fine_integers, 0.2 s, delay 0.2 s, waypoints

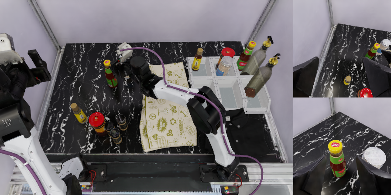R 445 167 213, 71 70 -9, 71 -71 -1, 58. L 230 380 462, 96 21 -20, 22 -98 1, 86. Camera -177 6 953, 51 2 -86, 0 -100 -2
44520,16740,21307,-18494,-7519,-16851,5824,22969,37998,46237,-23220,-2592,-18950,8640

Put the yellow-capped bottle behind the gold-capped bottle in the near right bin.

44180,18664,21432,-18295,-8043,-16600,5788,23022,37969,46192,-23233,-2710,-18808,8640
